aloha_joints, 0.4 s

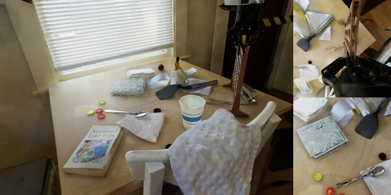R joints -3 -11 -2 -146 0 134 -118, 435 -42 217, 0 1 -100, -92 -40 0, 15. Camera 171 734 439, 64 -60 -48, -71 -70 -8
[-0.058, -0.197, -0.042, -2.546, -0.006, 2.347, -2.056, 0.17]

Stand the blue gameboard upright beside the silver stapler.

[-0.065, -0.181, -0.039, -2.533, -0.012, 2.353, -2.070, 0.00]
